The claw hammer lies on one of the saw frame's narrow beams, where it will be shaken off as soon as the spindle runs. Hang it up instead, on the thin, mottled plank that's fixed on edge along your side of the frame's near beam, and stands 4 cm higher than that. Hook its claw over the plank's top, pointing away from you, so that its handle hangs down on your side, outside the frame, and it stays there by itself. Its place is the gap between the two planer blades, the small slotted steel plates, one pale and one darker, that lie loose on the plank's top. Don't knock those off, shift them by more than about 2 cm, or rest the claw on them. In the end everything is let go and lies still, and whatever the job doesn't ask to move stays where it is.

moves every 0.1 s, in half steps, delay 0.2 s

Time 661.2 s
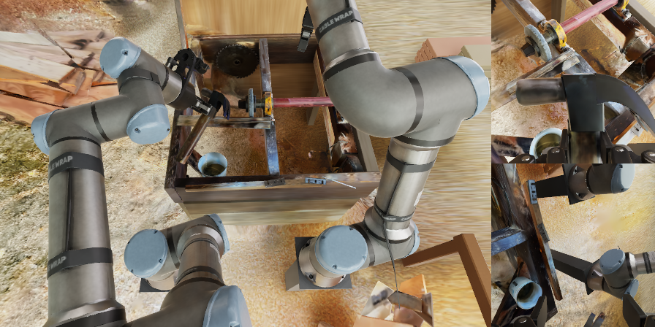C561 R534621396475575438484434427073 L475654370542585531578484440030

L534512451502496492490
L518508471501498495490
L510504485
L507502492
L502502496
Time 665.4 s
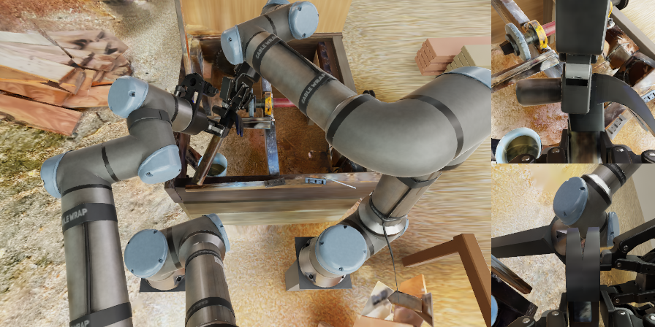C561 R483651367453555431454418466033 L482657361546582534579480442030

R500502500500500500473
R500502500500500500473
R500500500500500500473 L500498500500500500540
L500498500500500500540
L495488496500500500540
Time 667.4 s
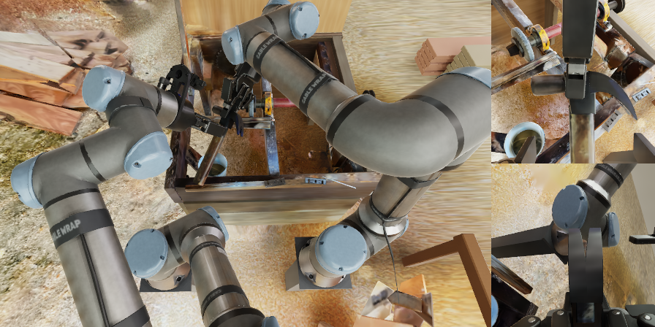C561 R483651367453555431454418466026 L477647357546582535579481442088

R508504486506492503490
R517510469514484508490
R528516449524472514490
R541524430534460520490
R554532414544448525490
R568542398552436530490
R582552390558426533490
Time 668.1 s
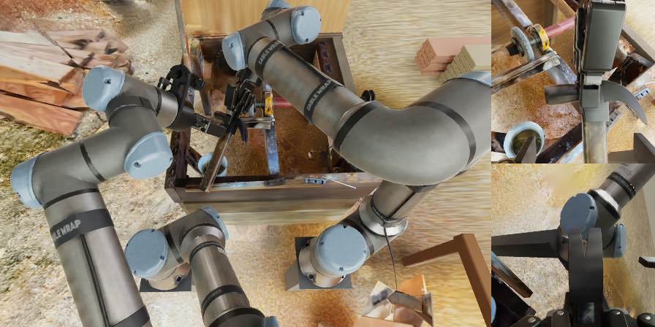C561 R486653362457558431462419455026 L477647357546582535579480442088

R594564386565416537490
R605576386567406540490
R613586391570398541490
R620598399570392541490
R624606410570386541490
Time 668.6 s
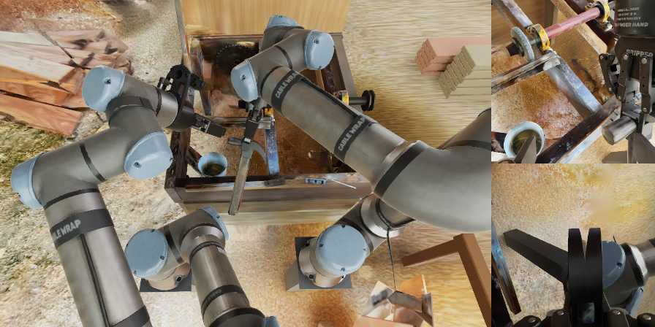C561 R498661345472573437500435424026 L477647357546582535579480442088

R627616425568384537490
R626622439567382536490
R624626454565382532490
R616626468563384529490
R607626482560386523490
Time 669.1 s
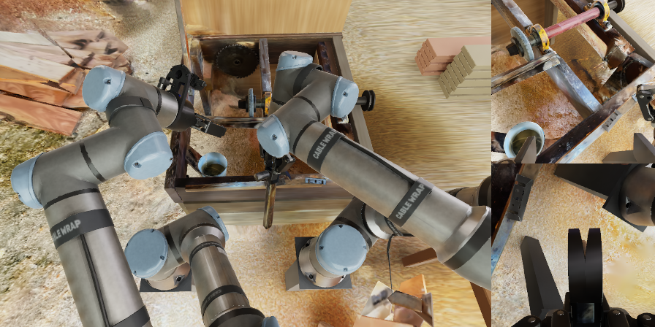C561 R517677332487588455557469424026 L477647357546582535579480442088

R597622493555392519490
R585616504550400515490
R575606510545410511490
R562594515540420509490
R550582515534432506490
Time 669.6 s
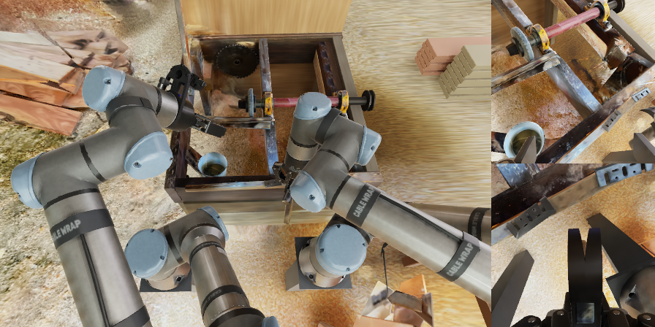C561 R533695329495597478593496463026 L477647357546582535579480442088

R538566515528446505490
R526548513520460502490
R517530509513474502490
R508518507507486500490
R505510504504492500490
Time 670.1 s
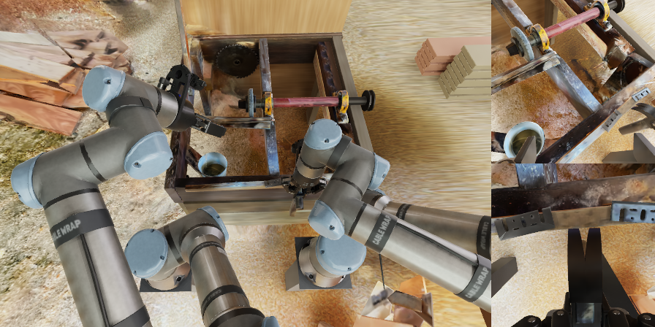C561 R540706331497600493600503496026 L477647357546582535579480442088

R502504503
hold
hold
hold
hold
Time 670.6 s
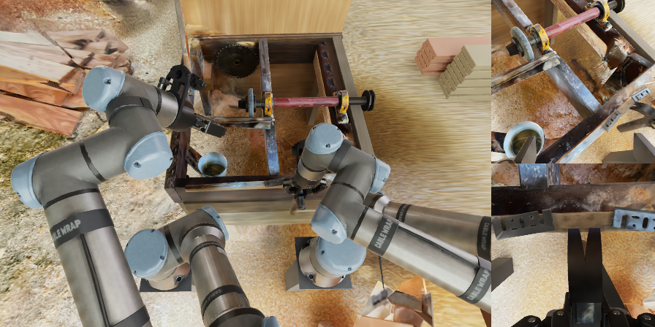C561 R541708331497600496600503501026 L477647357546582535579480442088

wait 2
R500506507
R500510516
R501516525
R501520530498500501490
R501524530
R501528530498498501490
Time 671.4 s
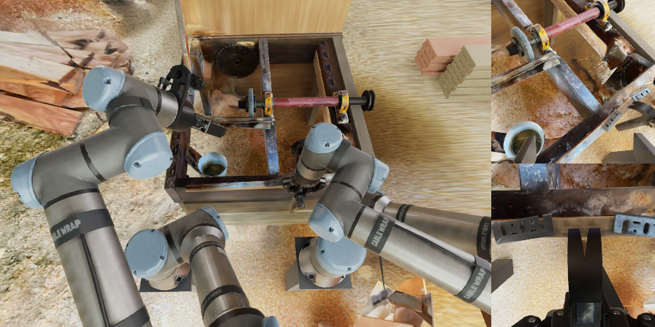C561 R541709334497600496600503501026 L477647357546582535579480442088

R500532528
R502534527
R500536523
R500536521
R500534516
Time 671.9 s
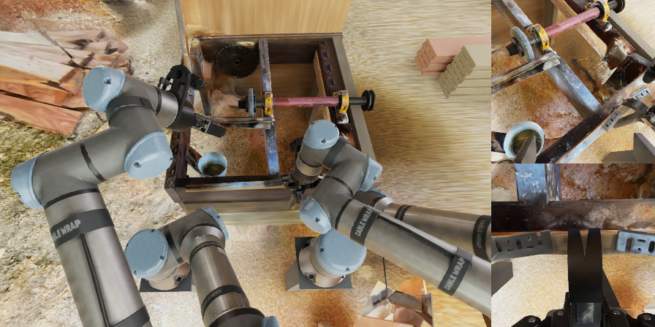C561 R540714338497600496600503502026 L477647357546582535579480442088

R501530513
R502526511
R501522506
R500516504
R501510502
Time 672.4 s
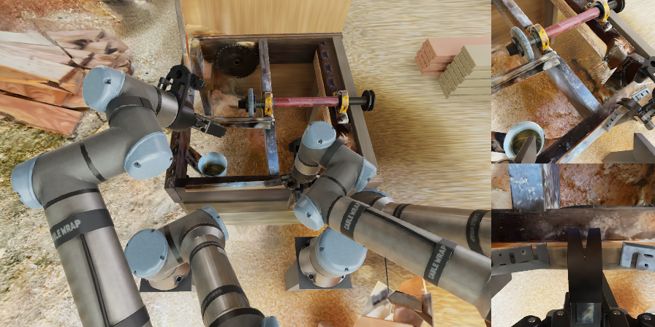C561 R540718340497600496600503502026 L477647357546582535579480442088

R501506502500500500519
R500504500500500500519
R500502500500500500519
R500502500500500500519
R502492499498500501517
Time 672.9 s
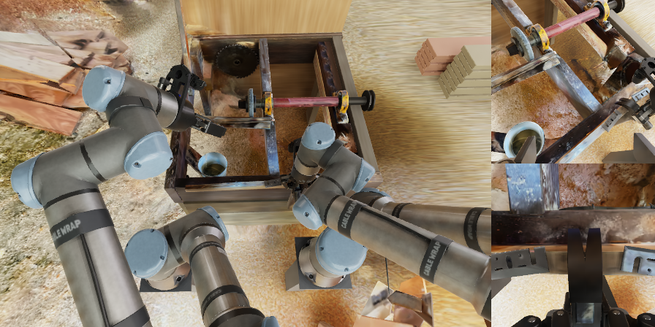C561 R540719341497600496600503502027 L477647357546582535579480442088

R501482497
R501470497
R501460497
R501456497500500500540
R501452497500500500540
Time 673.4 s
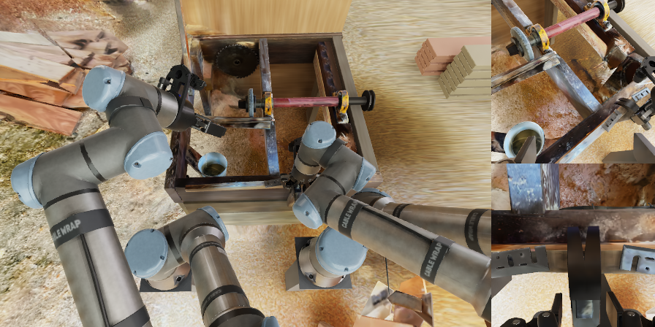C561 R541718340496600495600504502045 L477647357546582535579480442088

R500450496500500500540
R500450496500500500540
R498450497500500500530
R501450497500500500515
R501450497
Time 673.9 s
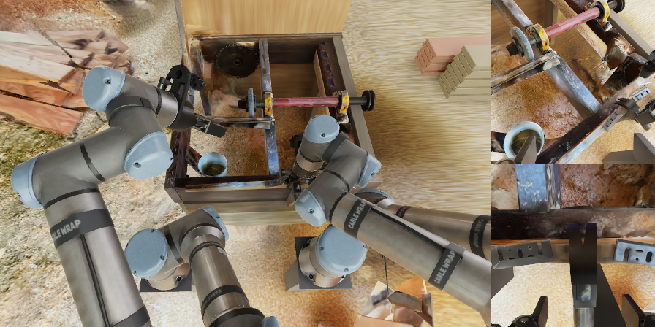C561 R541710340496600495600504502085 L477647357546582535579480442088

R501450497
R499462498
R499472498
R499484498
R499490498
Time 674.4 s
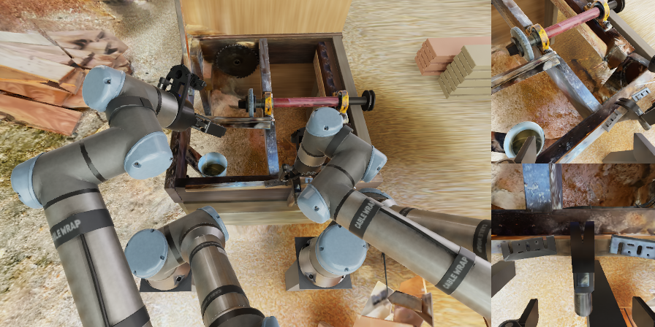C561 R541704340496600495600504502087 L477647357546582535579480442088

R500494500
hold
hold
hold
hold
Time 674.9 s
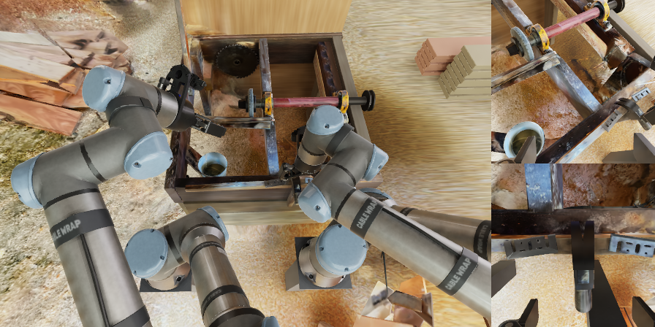C561 R541703340496600495600504502087 L477647357546582535579480442088

hold
hold
hold
hold
hold
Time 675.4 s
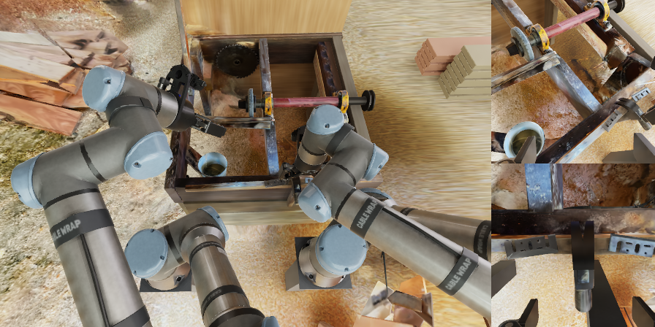C561 R541702340496600495600504502087 L477647357546582535579480442088

hold
hold
hold
hold
hold
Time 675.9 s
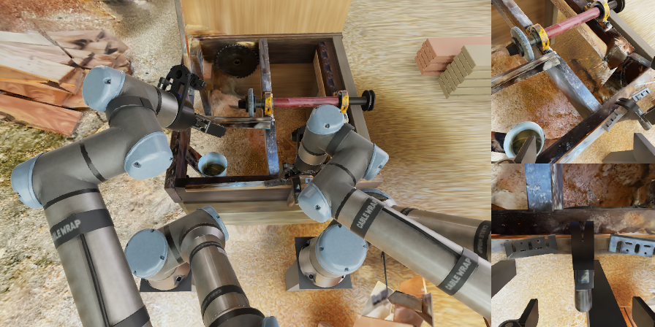C561 R541702340496600495600504502087 L477647357546582535579480442088

hold
hold
hold
hold
hold
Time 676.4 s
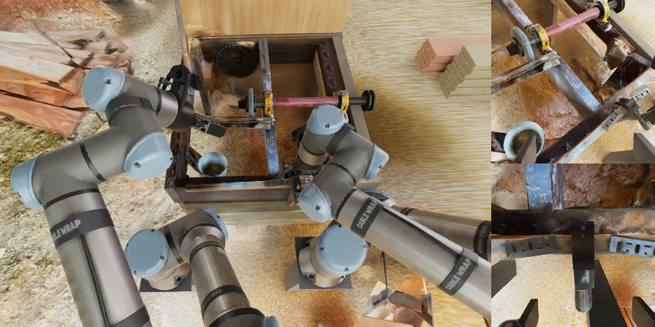C561 R541702340496600495600504502087 L477647357546582535579480442088

done
